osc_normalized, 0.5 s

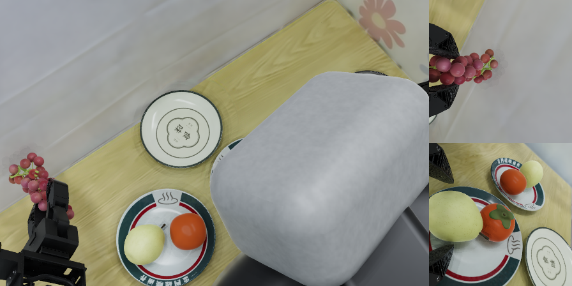R 189 -108 38, 12 71 -70, 67 -57 -47, 92. L 387 263 170, 82 -15 -56, 23 -80 55, 36. Camera 65 112 1035, 27 -16 -95, -51 -86 0

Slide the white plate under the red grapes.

[0.283, -0.126, 0.339, -0.056, -0.298, 0.211, -0.52, 0.000, 0.000, 0.000, 0.000, 0.000, 0.000, 1.00]
